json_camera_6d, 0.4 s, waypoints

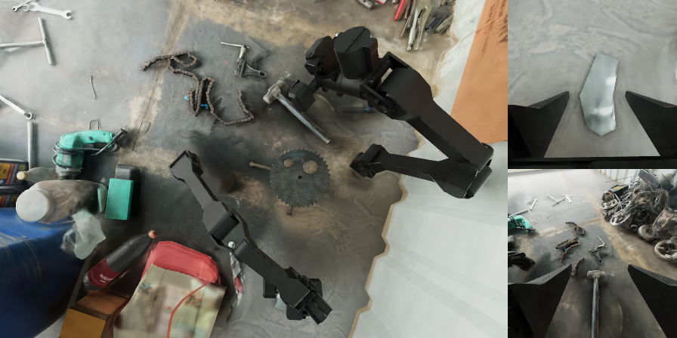R 114 -248 575, -57 -47 68, 65 -76 2, 86. L 121 420 808, -1 53 85, -100 -4 2, 86. Camera 861, -3 -4 -100
{"right": {"position": [0.114, -0.248, 0.575], "rotation": [-0.509, -0.448, -0.735, 0.646, -0.763, 0.018], "gripper": 0.086}, "left": {"position": [0.121, 0.420, 0.808], "rotation": [-0.040, 0.845, -0.534, -0.999, -0.037, 0.015], "gripper": 0.086}}

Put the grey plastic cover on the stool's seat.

{"right": {"position": [0.114, -0.248, 0.575], "rotation": [-0.509, -0.447, -0.735, 0.645, -0.764, 0.018], "gripper": 0.086}, "left": {"position": [0.123, 0.423, 0.832], "rotation": [-0.032, 0.845, -0.533, -0.999, -0.031, 0.011], "gripper": 0.086}}
